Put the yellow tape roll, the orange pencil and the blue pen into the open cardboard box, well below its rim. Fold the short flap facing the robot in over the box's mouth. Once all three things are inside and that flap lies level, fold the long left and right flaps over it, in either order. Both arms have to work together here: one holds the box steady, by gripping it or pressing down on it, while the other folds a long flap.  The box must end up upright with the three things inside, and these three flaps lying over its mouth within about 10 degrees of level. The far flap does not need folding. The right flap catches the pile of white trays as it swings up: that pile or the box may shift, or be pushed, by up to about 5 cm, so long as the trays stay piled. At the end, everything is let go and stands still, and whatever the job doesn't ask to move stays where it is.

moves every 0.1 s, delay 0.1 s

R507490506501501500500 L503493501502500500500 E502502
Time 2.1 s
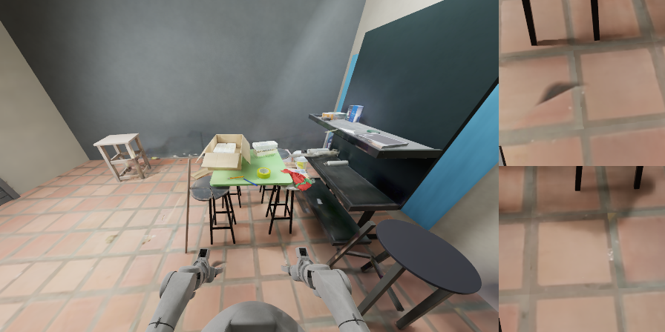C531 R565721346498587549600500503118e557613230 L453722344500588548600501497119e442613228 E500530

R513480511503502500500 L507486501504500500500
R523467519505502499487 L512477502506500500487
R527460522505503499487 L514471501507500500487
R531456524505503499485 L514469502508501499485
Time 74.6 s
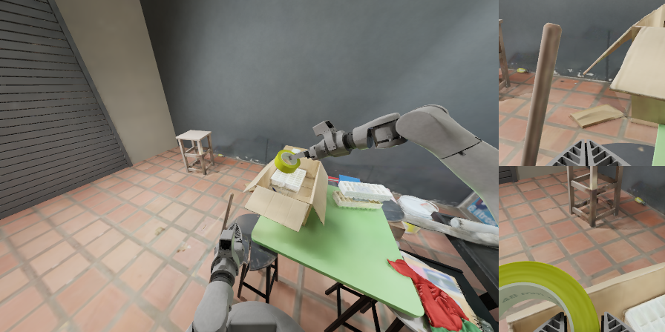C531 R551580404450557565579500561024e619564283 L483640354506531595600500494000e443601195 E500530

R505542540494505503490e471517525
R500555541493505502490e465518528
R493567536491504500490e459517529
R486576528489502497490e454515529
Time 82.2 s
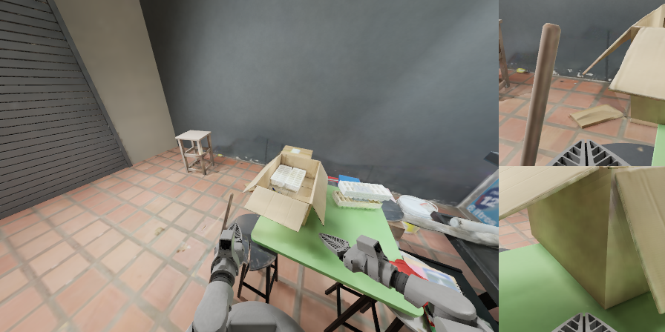C531 R576654349451534580585499552000e571608210 L483640354506531595600500494000e443601195 E500530

R466510499503500503500e475501499
R485504500e488500500
R495501500
R498502500
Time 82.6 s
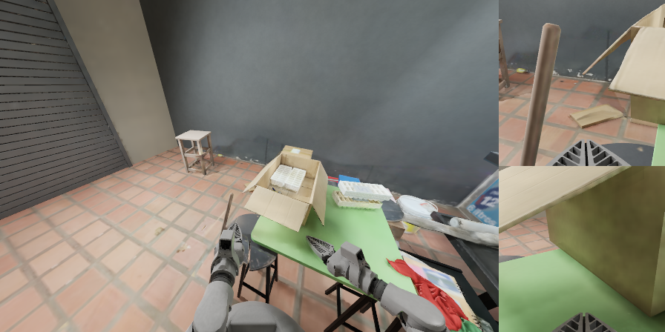C531 R566657349451529582586500552000e562609210 L483640354506531595600500494000e443601195 E500530

R498501500
R498501500
R498500500
R498500500
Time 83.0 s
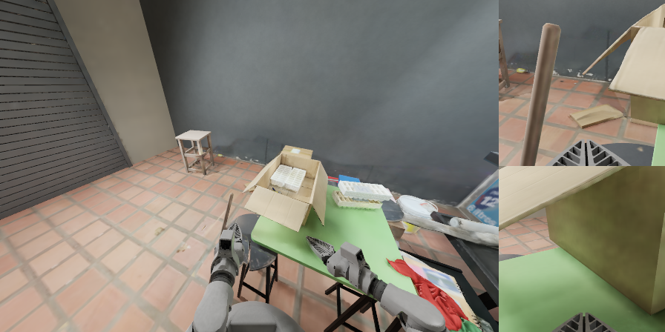C531 R566658349451530582586499552000e562609210 L483640354506531595600500494000e443601195 E500530

R498500500
R498499500
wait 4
R493495505
R487490510
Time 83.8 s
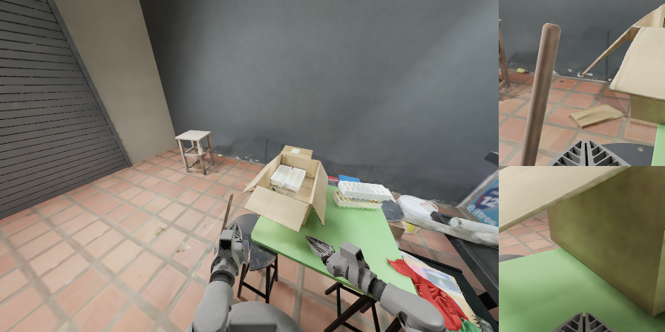C531 R565657349451530582586499552000e561609210 L483640354506531595600500494000e443601195 E500530

R480482517
R475478522
R474473524
R475472523
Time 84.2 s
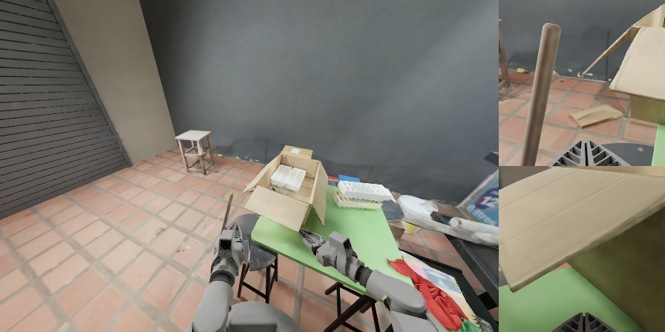C531 R555650356450530581585500553000e558609211 L483640354506531595600500494000e443601195 E500530

R483463516
R492455510
R499451508
R501451509
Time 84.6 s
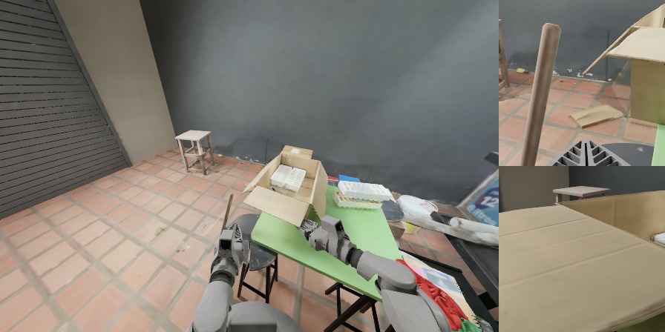C531 R548635362450530581585500552000e557610213 L483640354506531595600500494000e443601195 E500530

R510455517500502499500
R516458525
R522463531501503500500
R525467535501503500500
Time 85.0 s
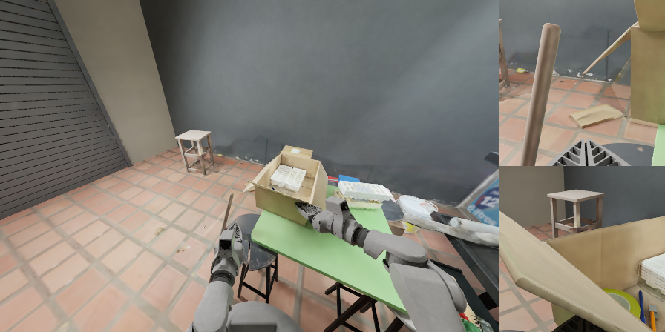C531 R552619368452531582586500550000e561612222 L483640354506531595600500494000e443601195 E500530

R525469536501503500500
R526469537501503500500
R520477527
R514485517501502500500
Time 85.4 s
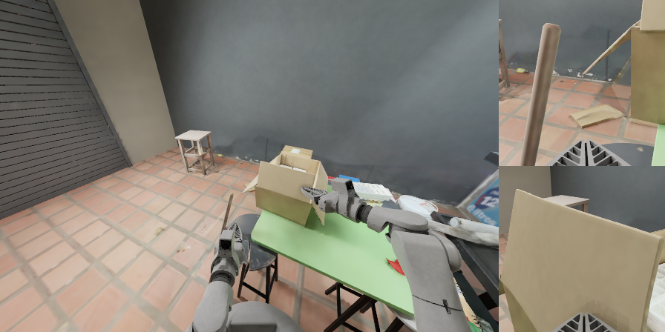C531 R561609382455531584588499547000e567614239 L483640354506531595600500494000e443601195 E500530

R510492512
R511493512
R512493512501502501500
R510494510
